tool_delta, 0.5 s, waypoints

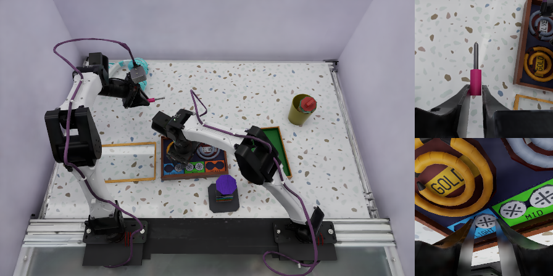R -85 939 402, 1 100 6, 87 2 -50, 30. L -204 820 599, 83 51 23, 28 -2 -96, 14. Camera 964, 1 88 48, 100 -1 0

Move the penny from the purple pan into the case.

R500498499500501500510 L500500500500500500486
